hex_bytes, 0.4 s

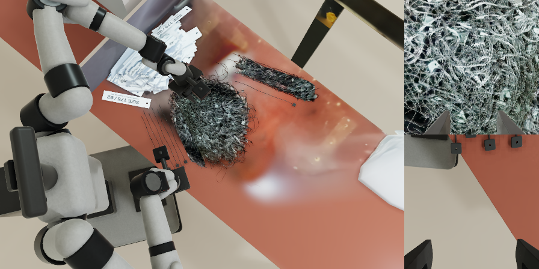R -86 1257 66, 1 100 0, 94 -1 33, 54. L -12 1242 343, 40 82 -41, -72 0 -70, 30. Camera 1368, 0 98 18, 100 0 0

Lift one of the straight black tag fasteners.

B8C6A59CE7ED7FB76F6357FB8018007FC7FA807ABD
